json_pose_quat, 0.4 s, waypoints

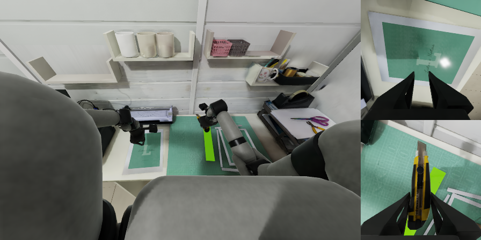R 555 -102 83, 38 13 -91, 38 -92 3, 44. L 432 277 65, 3 -8 -100, -97 -26 0, 32. Base. Camera 64 59 626, 70 -1 -72, 0 -100 1
{"right": {"position": [0.555, -0.102, 0.083], "rotation": [0.027, -0.959, -0.194, -0.205], "gripper": 0.044}, "left": {"position": [0.432, 0.277, 0.065], "rotation": [0.023, 0.791, -0.610, 0.034], "gripper": 0.032}, "base": [0.000, 0.000, 0.000]}

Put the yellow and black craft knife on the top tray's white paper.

{"right": {"position": [0.544, -0.227, 0.122], "rotation": [0.022, -0.961, -0.195, -0.197], "gripper": 0.032}, "left": {"rotation": [0.023, 0.791, -0.610, 0.033]}}
